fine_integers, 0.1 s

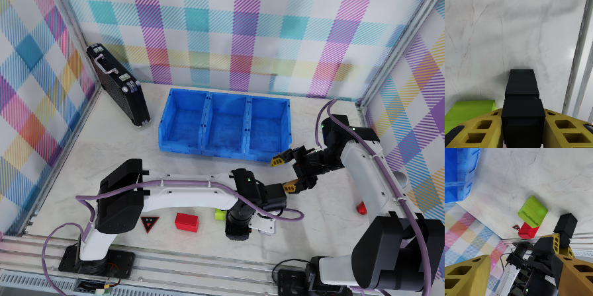R 242 -177 191, 2 70 -71, -71 -49 -50, 55. L 122 -79 78, 1 0 -100, -100 0 -1, 31. Camera -128 -44 833, 57 4 -82, 10 -99 2
24154,-17656,19083,-22064,9340,3510,5532,12201,-7881,7775,-22188,22234,-108,3091

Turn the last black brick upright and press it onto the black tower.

24143,-17652,19098,-22066,9337,3508,5602,12212,-7881,7101,-22141,22187,147,2359
